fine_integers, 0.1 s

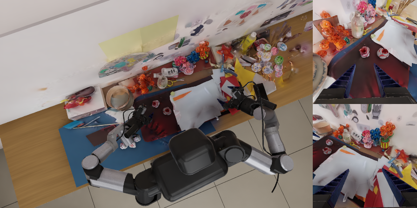R 246 -426 170, 76 29 -59, 38 -93 3, 103. L 365 39 69, 33 -71 -62, -84 -52 16, 59. Camera 165 83 1488, 15 -8 -99, -44 -90 0
24626,-42574,16985,-26189,-5376,-13481,10340,36483,3930,6908,21616,-10986,9185,5858

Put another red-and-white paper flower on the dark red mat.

24626,-42574,16985,-26189,-5376,-13481,10340,33067,8058,8041,23146,-11470,7692,5866
